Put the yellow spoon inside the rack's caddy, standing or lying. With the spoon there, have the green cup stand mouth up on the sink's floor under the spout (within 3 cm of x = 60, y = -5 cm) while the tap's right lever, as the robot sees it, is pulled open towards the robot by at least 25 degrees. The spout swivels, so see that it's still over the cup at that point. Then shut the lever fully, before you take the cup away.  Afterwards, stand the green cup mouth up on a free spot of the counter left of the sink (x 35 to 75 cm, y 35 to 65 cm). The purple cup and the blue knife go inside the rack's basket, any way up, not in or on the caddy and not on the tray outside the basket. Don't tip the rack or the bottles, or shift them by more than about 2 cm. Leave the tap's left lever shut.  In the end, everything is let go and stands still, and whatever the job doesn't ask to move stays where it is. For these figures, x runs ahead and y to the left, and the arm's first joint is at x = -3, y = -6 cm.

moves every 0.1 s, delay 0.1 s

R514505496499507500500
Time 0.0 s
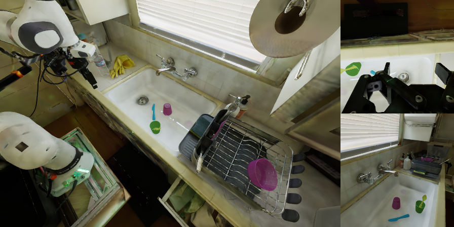C554 R396612382494600502429494570088e358517271

R527511493497514501500
R529511493497515501500
R537514493497518500500
R541515493496520500500
R535513494497517499500
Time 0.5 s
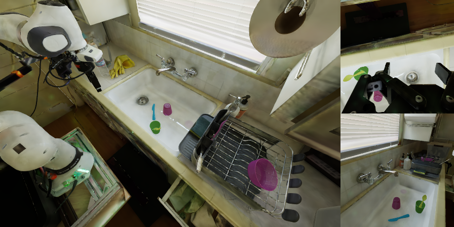C554 R405616378492600500443496582088e358516274

R537514494497519500500
R540515493496521499500
R535512495497517499500
R538513494496518500500
R541514494496520500500
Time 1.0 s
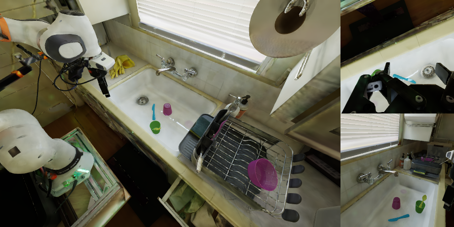C554 R417621374491600497462499592088e360514281

R536510496497517500500
R539511497496519500500
R542512496496521500500
R536510498496517500500
R540511497496518500500
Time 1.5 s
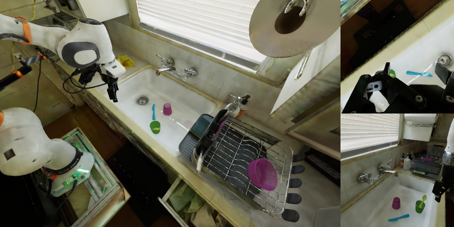C554 R429627371489599495485503599088e365512288

R543513497496520500500
R537510498496517500500
R540512497496519500500
R543513496496521500500
R538511497496517500500
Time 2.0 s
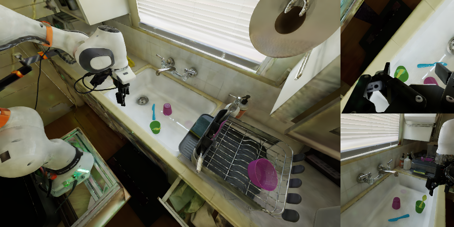C554 R441631368488599494507507599088e373511295

R541513496496519500500
R544515495495521501500
R536512497496517500500
R538514496496519500500
R541517495496521500500
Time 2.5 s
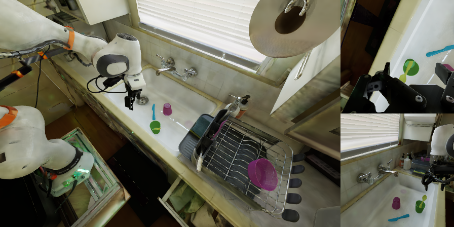C554 R453636364485599493529512595088e383511302

R545520492495524501500
R548524490495525501500
R539520493496519501500
R537523492497518501500
R537526491498518501500
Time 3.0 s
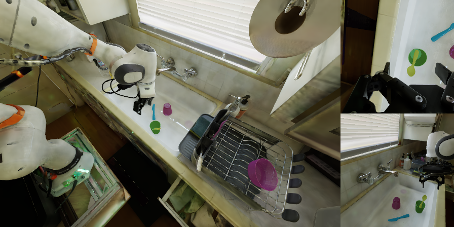C554 R465644360481598493553516583088e395513306

R537526490499518501500
R537530488499519502500
R536533487499520502500
R531530490499518502500
R528531492500520503500
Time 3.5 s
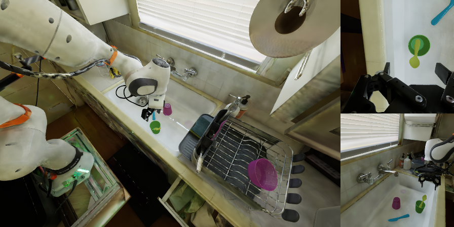C554 R476654353478597495569519569088e407517310

R525529494500520503500
R523526496500519503500
R518524498501514502500
R513521501501509501500
R509518503501505500500
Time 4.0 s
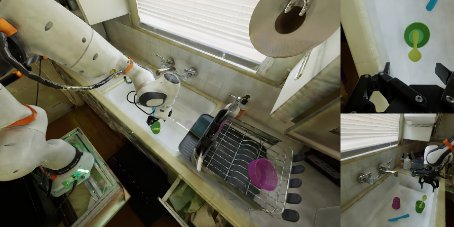C554 R481664349474597499580522556088e416521312

R507514504501503500500
R506512504501503499500
R506510503501503499500
R506510503
R505510503
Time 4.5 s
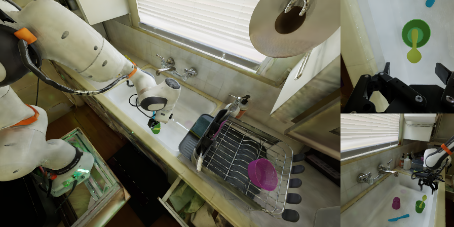C554 R482669349474597499581522555088e419523313

R505509502
R505506503
R505503503
R505501503
R505500503
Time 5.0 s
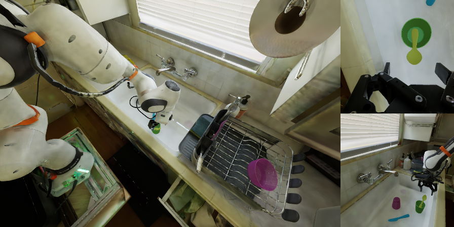C554 R482671349474597499581522555088e421524314

R505500503
R505500502
R504500501
R502501501
hold
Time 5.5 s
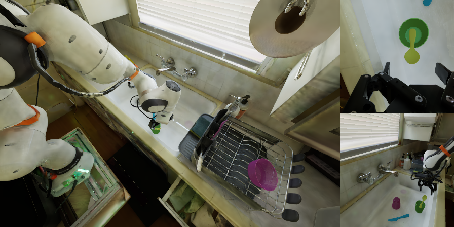C554 R483671350475597501582521553088e421524314

hold
hold
hold
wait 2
R498509503500497500463
R496517505500495500463
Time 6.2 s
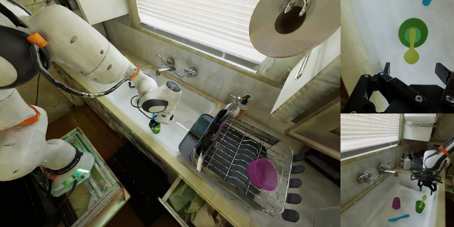C554 R483672350475597501582521553086e422525314

R495523506500494501466
R495522506500493501476
R496519504500494500486
R498516503500495500500
R498512501500496500500
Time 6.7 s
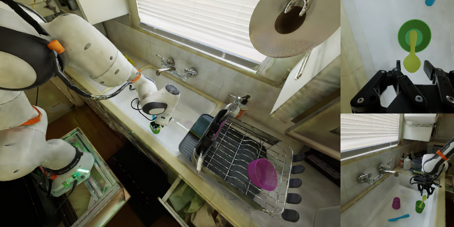C554 R481679351474597500581522555051e425528316

R498511501500496500500
R498510501500496500500
R498510501500496500500
R498510501500496500500
R498507501500496499500
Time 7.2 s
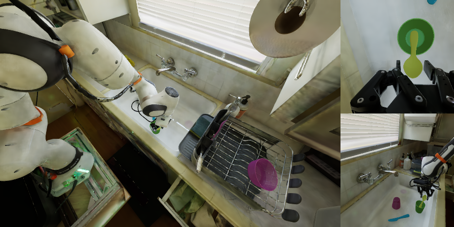C554 R481683351474597500580522555051e427530317

R499504501500496499500
R499502501500496500500
R499500500500496500460
R499500500500496500460
R499500500500496500460
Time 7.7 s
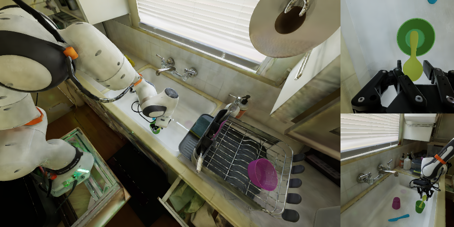C554 R481684352474597500580522556038e428530318

R499500500500497500463
R499500499500498500466
R500500499500498500466
R500500499500499500466
hold
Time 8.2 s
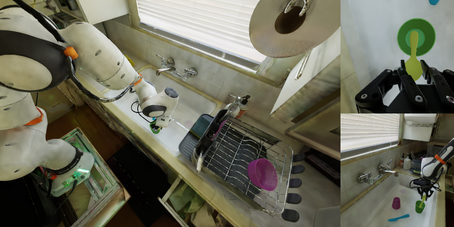C554 R480684352474597499578521558035e427529317

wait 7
R502478495
R505457491
R508436488
R508420484
R510415482499499499490
R510415481497498497490
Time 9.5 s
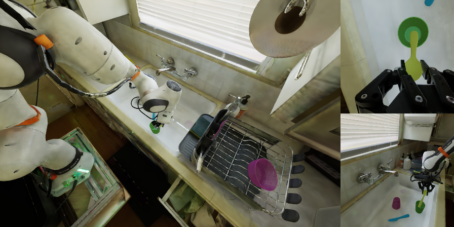C554 R485667349476597499579520558035e419524313

R514420482494496493490
R518425483492494489490
R521428484490494487490
R522430484490494486490
R522430485490494485490
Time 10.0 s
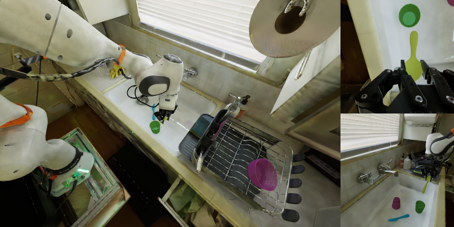C554 R495640343492599489575514565035e405516307

R523430485489494485490
R523430485489494485490
R524430486489494485490
R524430486490494485490
R524431486490494485490
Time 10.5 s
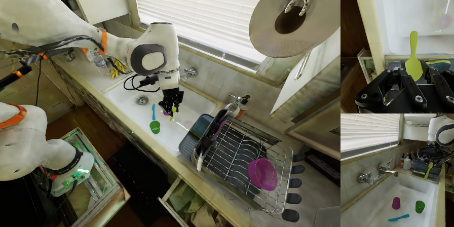C554 R508615338516596476569507572035e395513303

R525433484489493484490
R527436483489493483490
R529444478490494485490
R533450474492495488490
R535466469496498493490
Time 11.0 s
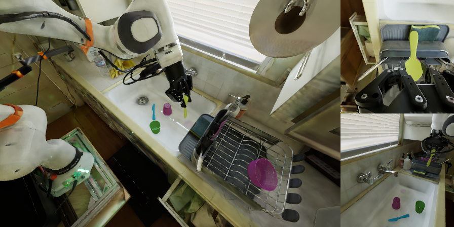C554 R520592331538586465562504578035e390511300

R536478467499499496490
R536488469
R529494479
R526498484
R523500488
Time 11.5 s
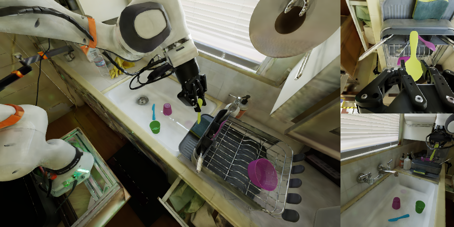C554 R530586319541584464563503578035e392512299

R521500489
R520499489
R517499491
R515499493
R513499495
